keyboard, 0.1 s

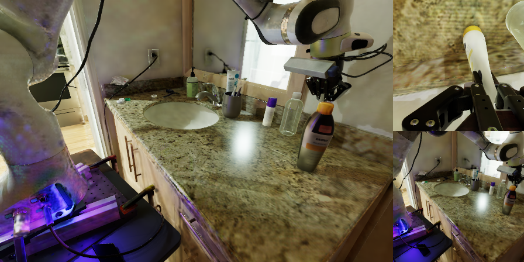R 418 187 577, 31 94 11, -33 0 94, 14. Camera 327, 1 45 90, 100 -2 0

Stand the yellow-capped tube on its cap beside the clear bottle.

> f2 x13
